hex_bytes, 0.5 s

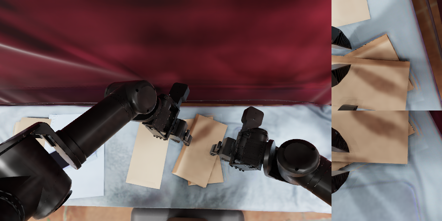R 149 773 109, -20 98 8, 90 21 -38, 31. L 26 769 157, 29 95 -13, 88 -32 -36, 26. Camera 797, -4 94 33, 100 4 0

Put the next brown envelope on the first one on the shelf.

7FF8018007FF7FE804AE38038047F6800800800BB1
